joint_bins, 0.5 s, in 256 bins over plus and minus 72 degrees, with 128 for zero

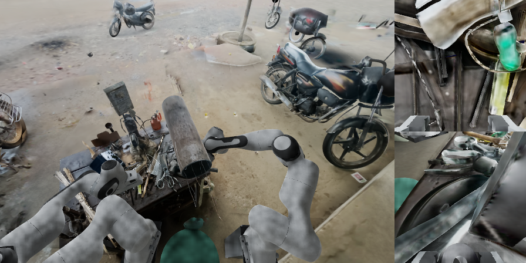R joints 153 -68 -122 -112 -21 136 -52, 444 50 40, -46 50 -73, 74 67 -1, 32. L joints -34 -64 100 -170 91 113 -5, 208 447 67, -11 -3 -99, 48 -88 -2, 49. Camera -109 10 1072, 62 3 -78, 5 -100 0

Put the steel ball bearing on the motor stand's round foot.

127 126 129 128 125 127 130 87 128 128 128 128 128 128 128 165
